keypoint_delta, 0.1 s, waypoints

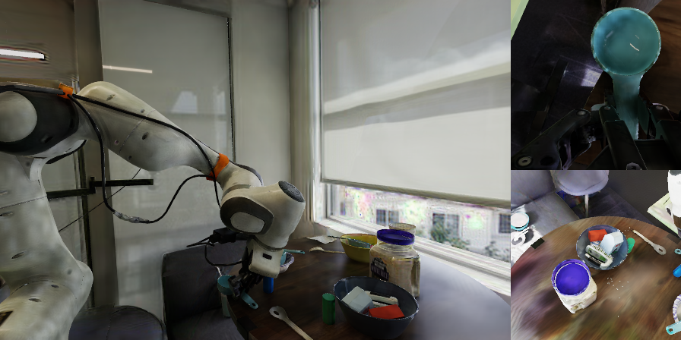R -47 378 651, -37 86 35, 70 1 72, 25. Camera 397, 0 6 100, 100 2 0

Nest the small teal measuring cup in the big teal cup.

R502498499517500520483499485
